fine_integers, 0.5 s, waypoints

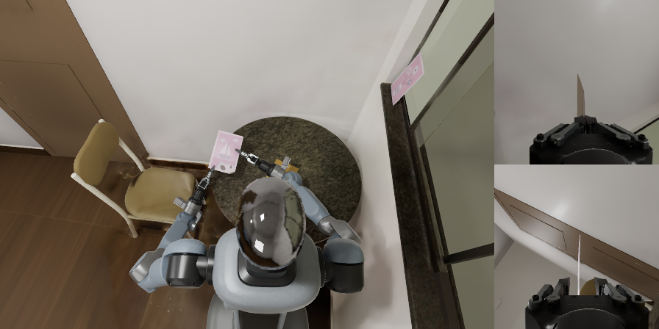R 597 107 160, 44 87 20, 48 -4 -88, 36. L 530 220 117, 73 -46 50, -54 5 84, 3. Camera -180 35 1252, 54 2 -84, 2 -100 -1
59653,10659,15958,-14131,12,-7797,3583,52992,21983,11732,10344,4126,11289,291

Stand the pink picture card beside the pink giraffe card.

59597,10734,16002,-14110,7,-7792,0,53007,21975,11703,10352,4126,11288,0
